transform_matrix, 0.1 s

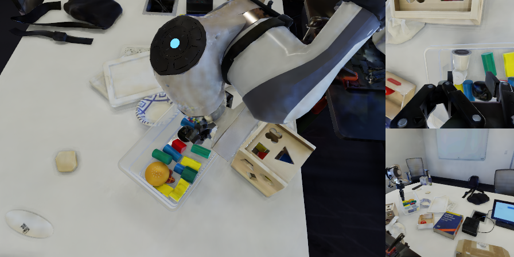R 521 283 152, -21 -21 -95, 58 76 -30, 54. Camera 557 542 647, 4 -45 -89, -100 -7 -1
matrix: -0.784 0.585 -0.208 0.521 0.620 0.756 -0.212 0.283 0.033 -0.295 -0.955 0.152; gripper: 0.054

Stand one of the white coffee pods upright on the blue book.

matrix: -0.774 0.598 -0.209 0.524 0.633 0.740 -0.226 0.276 0.020 -0.307 -0.952 0.119
